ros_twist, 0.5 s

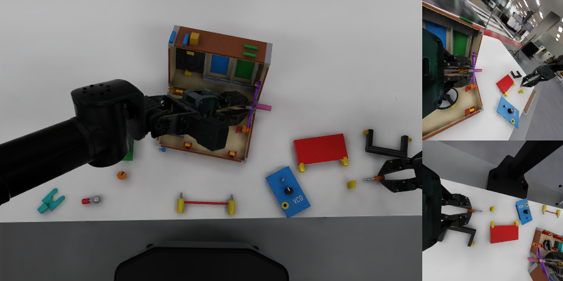R 372 -411 16, -6 38 -92, 99 16 0, 11. L 519 -88 53, 25 -76 -61, -83 15 -53, 11. Camera 303 -1 843, 17 -1 -98, 2 -100 2

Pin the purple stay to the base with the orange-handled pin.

right_twist: {linear: {x: 0.010, y: 0.021, z: 0.085}, angular: {x: -0.01, y: -0.01, z: -0.04}}
right_gripper: {position: 0.000}
left_twist: {linear: {x: 0.000, y: 0.000, z: 0.000}, angular: {x: 0.00, y: 0.00, z: 0.00}}
left_gripper: {position: 0.000}
